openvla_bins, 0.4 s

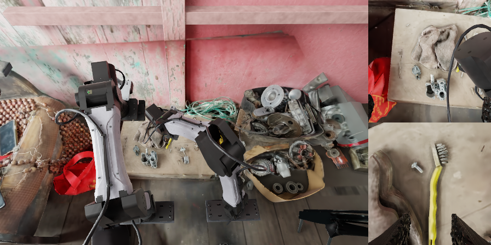R -59 38 907, 8 9 99, 92 38 -11, 38. L -193 -30 658, -1 11 99, 100 -2 1, 93. Camera 872, 1 -53 -85

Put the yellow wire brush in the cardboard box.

128 128 128 128 128 128 102 128 128 128 128 128 128 255
